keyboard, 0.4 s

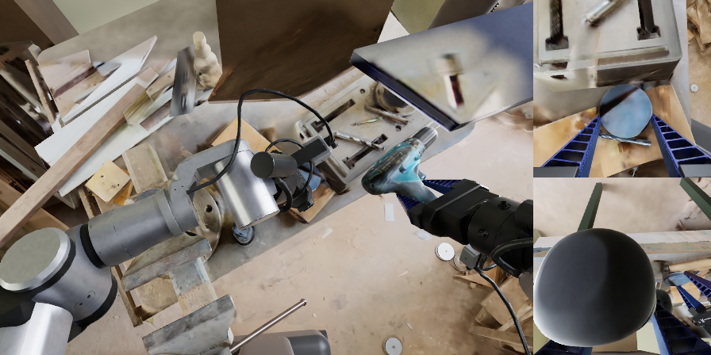R 278 615 151, -25 84 47, -88 0 -47, 57. L 74 708 200, 44 86 28, 54 0 -84, 69. Camera 729, 0 96 28, 100 0 0

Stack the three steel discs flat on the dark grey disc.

R> x41 L> a10 r19 i1 e3 l1 x41
